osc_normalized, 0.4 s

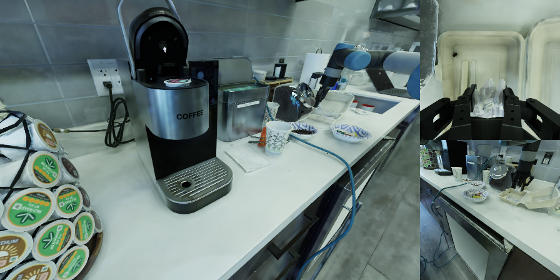R 797 -436 76, 13 2 -99, 16 -99 0, 34. Camera 364 613 353, 72 -50 -48, -57 -82 0

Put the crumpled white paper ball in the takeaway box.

[0.001, 0.004, -0.005, 0.000, 0.000, 0.000, 0.99]
